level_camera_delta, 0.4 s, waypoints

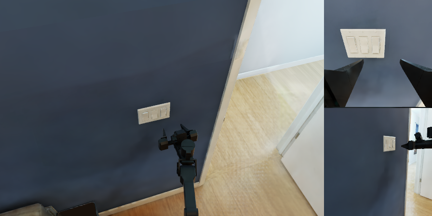R 53 999 701, -31 5 95, 95 1 31, 86. Camera 1377, 0 77 64, 100 0 0

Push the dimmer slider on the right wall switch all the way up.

R502500491500500500501
